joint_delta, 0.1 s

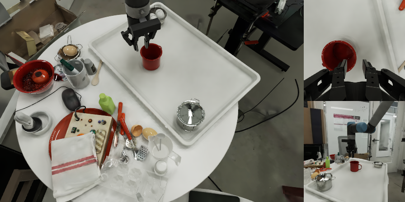R joints -206 -61 110 -139 -90 -96, 566 -130 143, 0 0 -100, 94 -34 -1, 32. Camera 894 308 739, -30 -35 -89, -75 67 -1

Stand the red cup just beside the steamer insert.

R499534511455500499495
